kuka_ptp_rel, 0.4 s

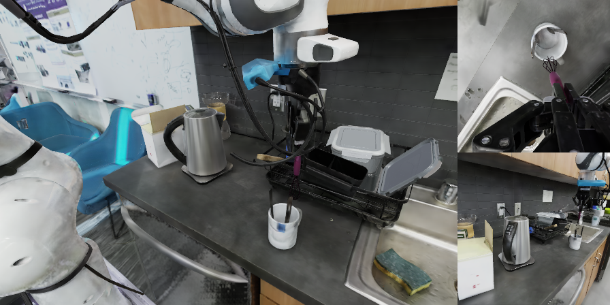R joints -36 -19 1 -130 -2 114 24, 380 -268 267, 0 -4 -100, 85 53 -2, 9. Camera -56 -413 500, 71 52 -47, 56 -82 -6

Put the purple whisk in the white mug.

PTP_REL {A1 0.21, A2 -1.09, A3 -0.39, A4 -1.87, A5 0.33, A6 0.07, A7 -1.12}
GRIP(0.0)
